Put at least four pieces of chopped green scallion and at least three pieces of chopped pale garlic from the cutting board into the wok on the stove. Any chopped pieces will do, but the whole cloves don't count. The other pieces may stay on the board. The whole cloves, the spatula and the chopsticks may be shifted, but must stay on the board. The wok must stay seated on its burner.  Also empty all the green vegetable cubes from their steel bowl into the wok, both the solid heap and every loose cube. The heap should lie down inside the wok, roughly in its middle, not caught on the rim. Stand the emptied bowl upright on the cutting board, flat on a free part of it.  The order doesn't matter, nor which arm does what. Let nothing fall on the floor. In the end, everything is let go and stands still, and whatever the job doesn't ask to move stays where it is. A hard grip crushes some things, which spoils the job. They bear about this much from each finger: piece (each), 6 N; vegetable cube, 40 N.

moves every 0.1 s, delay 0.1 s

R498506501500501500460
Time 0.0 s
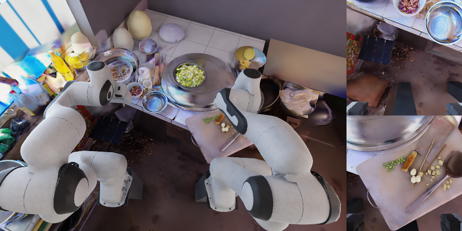C561 R582707370501600500600499492078e575621255 L426705376499600500600501493079e420621260

R497511502500502500460
R492527504500505500460
R486544506500508500482
R479566509499512500500
R473582511498515500500
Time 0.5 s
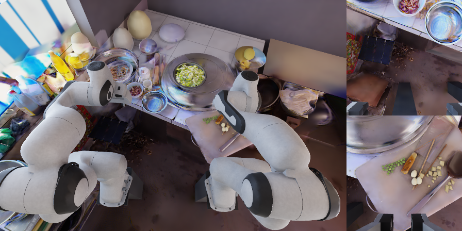C561 R581712372501600502599499488019e575619260 L426705376499600500600501493079e420621260

R470592512498517501500
R468598513497518501500
R468598514497518502500
R468597514497518502500
R471587514497516502500
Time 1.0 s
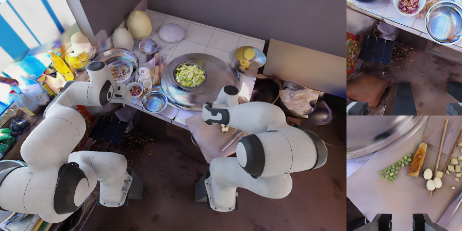C561 R571742376502600503595499468021e574614287 L426705376499600500600501493079e420621260

R475578514497515501500
R480562514497511501500
R484550513498509501500
R489536510498507501500
R492527508499505500500
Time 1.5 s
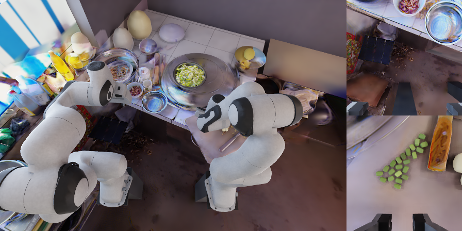C561 R563765379501600500589499454021e575619318 L426705376499600500600501493079e420621260

R495518506499503500500
R496513504
R497509503
R498507502
R498506501
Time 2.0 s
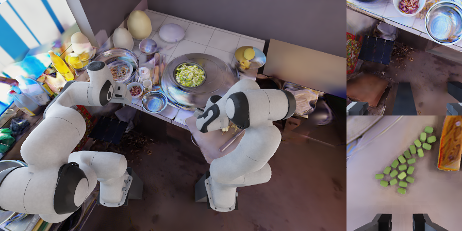C561 R562770380501600499588499452021e574623325 L426705376499600500600501493079e420621260

R499506501
R499506501
R499506501
R499505500
R499503500
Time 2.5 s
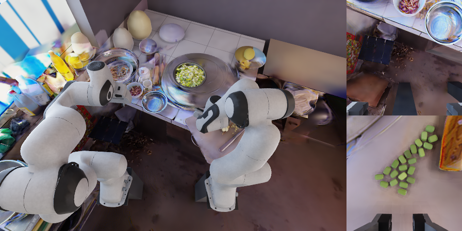C561 R562771380501600499587499451021e574623326 L426705376499600500600501493079e420621260

hold
hold
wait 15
R501502501
R502505502
R503511503
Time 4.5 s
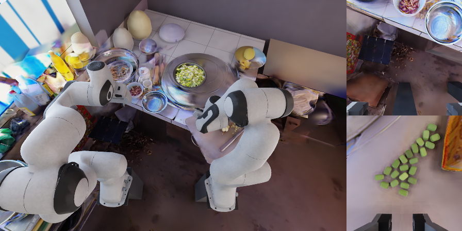C561 R562772381501600499587499451021e574624327 L426705376499600500600501493079e420621260

R503517504
R501522504
R499525503
R498523504
R498519504
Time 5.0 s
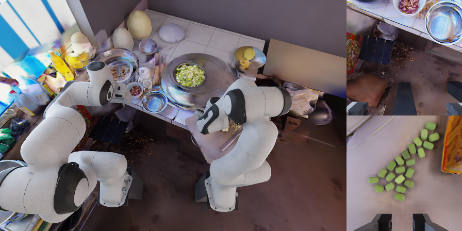C561 R563775381501600500587499452021e574625330 L426705376499600500600501493079e420621260

R498515505
R498513504
R499511504
R499511504
R499511504
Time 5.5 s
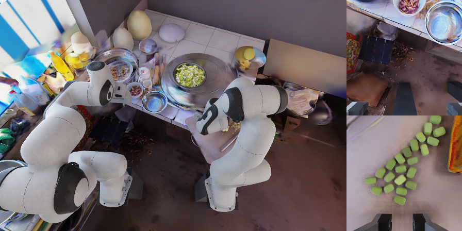C561 R563777381501600500587499452021e573627333 L426705376499600500600501493079e420621260

R499511504
R499511503
R498511503
R498510503
R498509503
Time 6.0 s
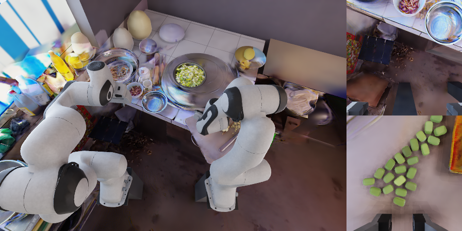C561 R563778381501600500587499452021e573628334 L426705376499600500600501493079e420621260

R499509503
R499509503
R499508503
R499506502
R500504502
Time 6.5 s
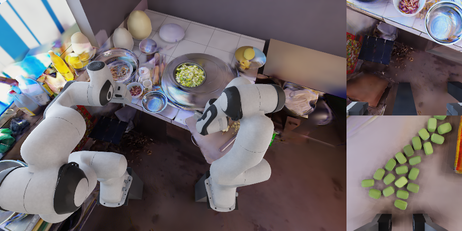C561 R563780381501600499587499451021e573629335 L426705376499600500600501493079e420621260

R500502501
R500502501
R500500501
R500497501
R500497501
R500497501
R501497503
R502497505
R503497507
R504497509
R505497510
R506498508
R506499503
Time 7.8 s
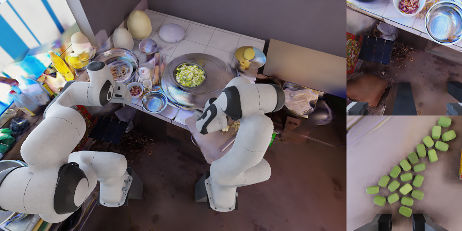C561 R562779384501600501587499451021e573630336 L426705376499600500600501493079e420621260

R505499500
R505498499
R505498499
R505498499
R505498499
R505498499
R505498499
R505497499
R505496499
R505496499
R505496499
R505496499499500500491
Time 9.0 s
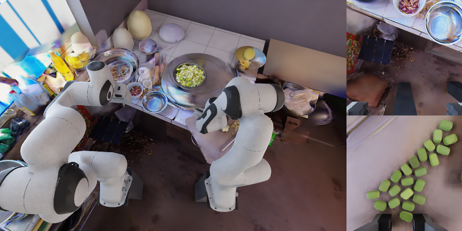C561 R563780384501600501587500451021e573630337 L426705376499600500600501493079e420621260

R505496499499500500491
R504496499
R503496499
R501496498
R500496498
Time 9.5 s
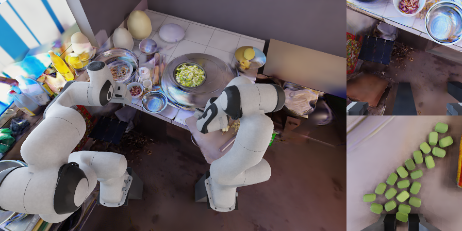C561 R564780385501600501587499450012e573630337 L426705376499600500600501493079e420621260

R499496498
R499496499
R499491499
R500486499
R499471503
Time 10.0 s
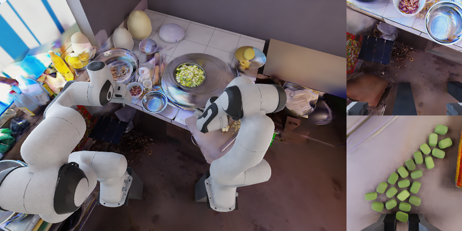C561 R564778385501600500587499451012e574629335 L426705376499600500600501493079e420621260

R498457507
R494444524500503500500
R490435540500504500500
R485432555501505500500
R482433564501506501500
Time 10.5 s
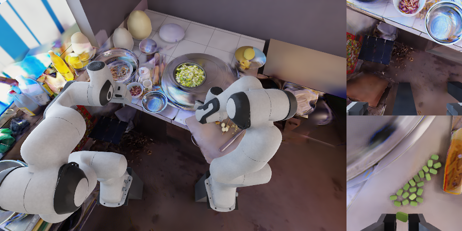C561 R562762393502600499586498450012e575622324 L426705376499600500600501493079e420621260

R480442570500506501500
R479451575499507501500
R476466582499508501500
R473478589499509501500
R470496594498508501500
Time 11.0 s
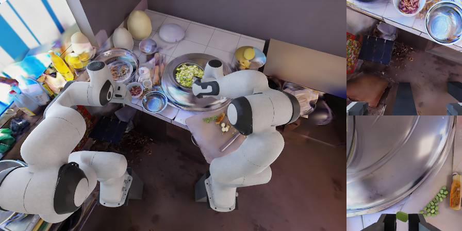C561 R557737418502600501584499445012e574621321 L426705376499600500600501493079e420621260

R469510597498508501500
R473521590498507500500
R477526583498506499500
R483526568498505498500
R486523556499505498500
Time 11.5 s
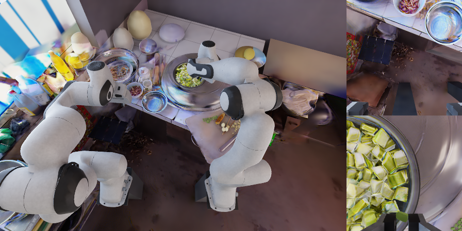C561 R548733446499600500580501440012e573632339 L426705376499600500600501493079e420621260

R489520542499504498500
R491517532500504497500
R493514523500503497500
R494513518500503497500
R495513513500502497500
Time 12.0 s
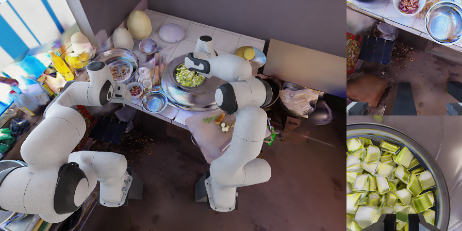C561 R546736457498600499579501438012e571641348 L426705376499600500600501493079e420621260

R496513510500502497500
R497514508501502497500
R497514507501502496500
R497514507501502496500
R496512506501502497500
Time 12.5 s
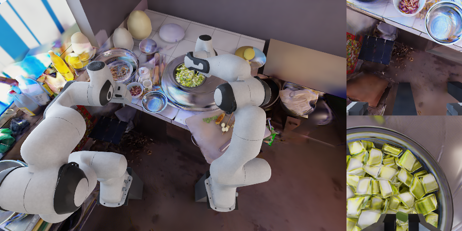C561 R546736459499600499578500438012e571642350 L426705376499600500600501493079e420621260

R496509506
R499504505
R501500503
R502499501
hold
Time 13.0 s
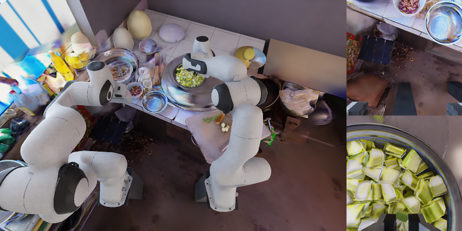C561 R545739460502600499577498437012e569644351 L426705376499600500600501493079e420621260

hold
hold
hold
hold
R500500498500500501508
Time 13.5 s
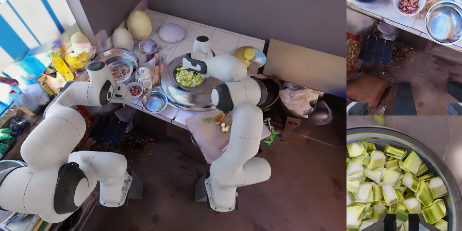C561 R545739461502600500577499437012e569644351 L426705376499600500600501493079e420621260

R500500498499500501508
R500500498499500501506
R500500498
R500500498
R500500498
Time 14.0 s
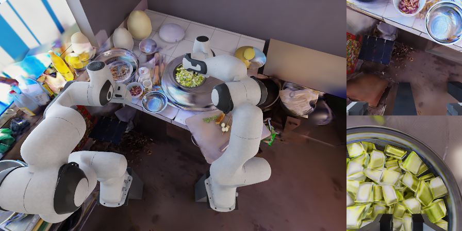C561 R545739461501600500577499437019e569644351 L426705376499600500600501493079e420621260

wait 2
R500499492
R501498486
R504496468500501500500
R506495451500502500500
R509494427500504500500
R512492409500505500500
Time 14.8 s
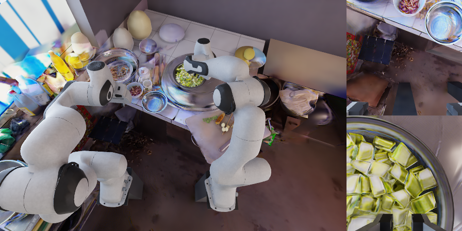C561 R546739454501600499577498436019e570640347 L426705376499600500600501493079e420621260

R515497397501506500500
R518502391501507500500
R518516392502507500500
R518528396502508500500
R516540405502508500500
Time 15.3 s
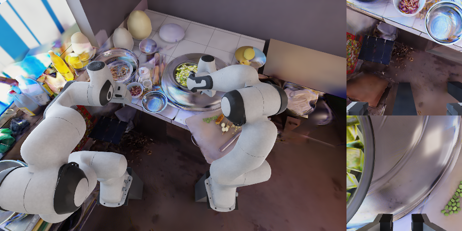C561 R550744421501600497573497432019e572625329 L426705376499600500600501493079e420621260

R515548413502508501500
R512548428502507501500
R511544440502506501500
R508536460502505500500
R505531477502504500500
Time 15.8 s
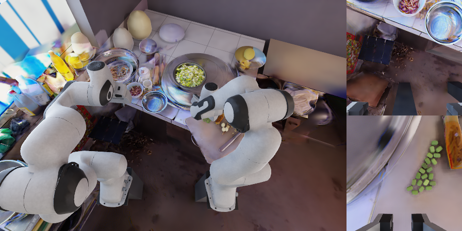C561 R555762391501600497567498426019e572622323 L426705376499600500600501493079e420621260

R503525492502502499500
R501521500
R499515504
R498511505
R498507506
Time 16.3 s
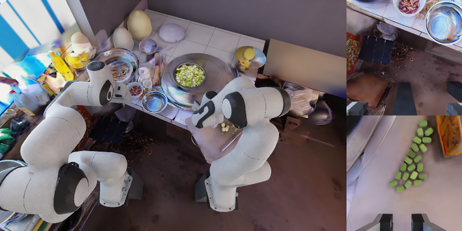C561 R556769386500600498565498424019e572624327 L426705376499600500600501493079e420621260

R498505507
R499503507
R499503507
R499503507
R499503507
R498503506
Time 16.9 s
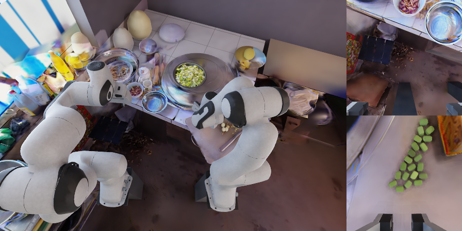C561 R556770386501600499565498424019e571624328 L426705376499600500600501493079e420621260

R498503505
R499502503
R500501502
hold
hold
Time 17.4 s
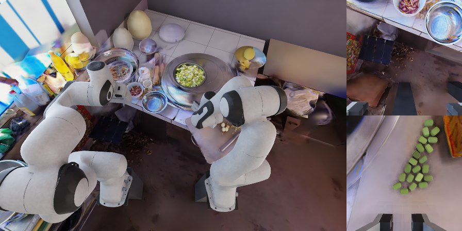C561 R555771387501600499566499424019e570625329 L426705376499600500600501493079e420621260

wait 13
R501503500
R502507500
R502513501
R503520501
R503523501
R502524501
R500520502
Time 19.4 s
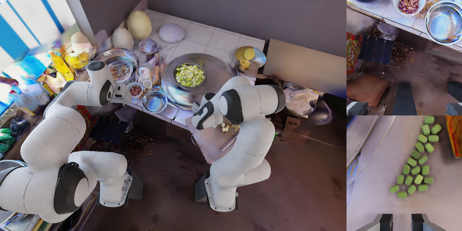C561 R556774387501600499566499425019e570627332 L426705376499600500600501493079e420621260

R499516504
R498512505
R498510505
R499508505
R499507505
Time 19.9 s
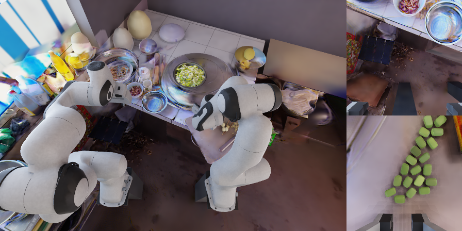C561 R557778387501600499566499425019e570629335 L426705376499600500600501493079e420621260

R501506506
R502506506
R504506507
R505506508
R505506508
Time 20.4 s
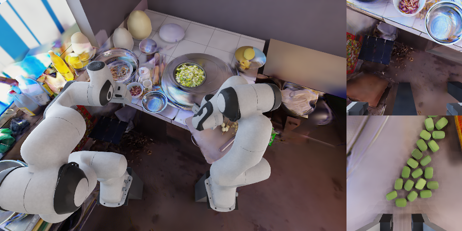C561 R557778388501600499565499424019e570630336 L426705376499600500600501493079e420621260

R505506508
R505506506
R504506505
R504506504
R503506503
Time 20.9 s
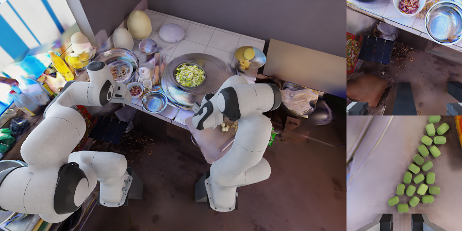C561 R558778389501600500565499424019e570630336 L426705376499600500600501493079e420621260

R503506503
R503506503
R503506503
R503504503
R502502502
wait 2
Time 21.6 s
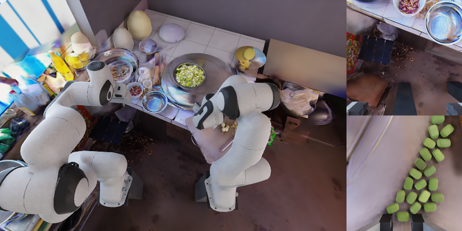C561 R559780390501600499565499424019e570631338 L426705376499600500600501493079e420621260

hold
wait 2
R499499499500500500494
R499499499500500500494
hold
hold
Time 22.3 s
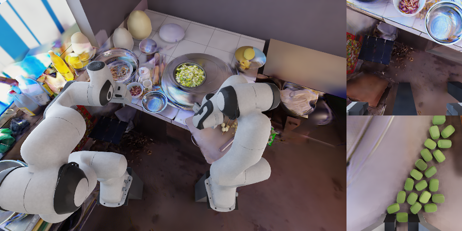C561 R559780390501600499566499425011e571631338 L426705376499600500600501493079e420621260

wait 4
R499493499
R499488499
R499472503500498500500
R498456506500496500500
R496440521499487500500
R495429536500479501500
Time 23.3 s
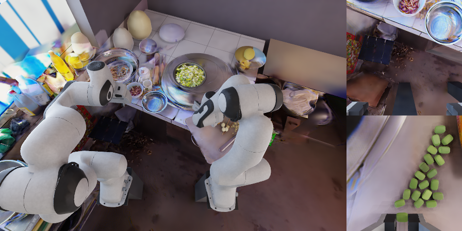C561 R558774392502600499568499427011e571628334 L426705376499600500600501493079e420621260

R493424550500473501500
R491425557500470501500
R489433564499467501500
R486441569498466501500
R484456577497466502500
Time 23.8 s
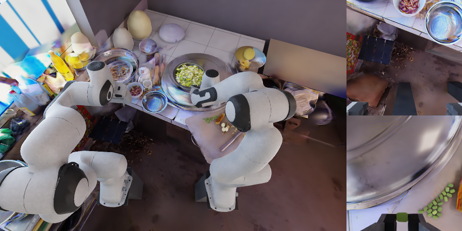C561 R555747411503600502590498457011e573622323 L426705376499600500600501493079e420621260

R483469584497467502500
R482488589497469502500
R482503593497470502500
R484514586497475501500
R486518578497479501500
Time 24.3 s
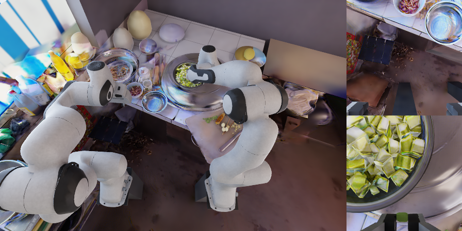C561 R550733439502600503600498497011e573628334 L426705376499600500600501493079e420621260

R489517563497484501500
R490513551497487501500
R491509538498491501500
R492505528499494501500
R493504520499496501500
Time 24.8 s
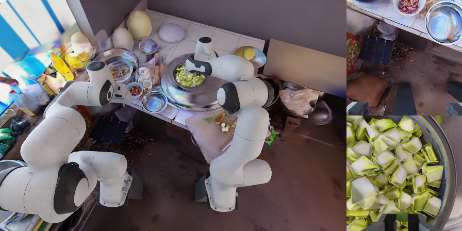C561 R548737458502600501599498516011e573641349 L426705376499600500600501493079e420621260

R494503514499497500500
R495503509
R495503507
R495503505
R495503504
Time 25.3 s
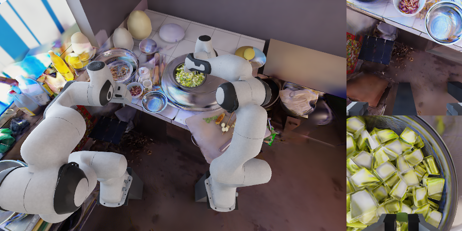C561 R547738461501600501598498518011e573644352 L426705376499600500600501493079e420621260

R495503504
R496502503
R497502503
R499501502
hold
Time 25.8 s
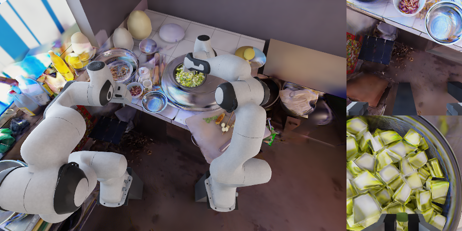C561 R546738462501600501598499519011e573645353 L426705376499600500600501493079e420621260

hold
hold
hold
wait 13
R501499499500500500512
R501499499500500500512
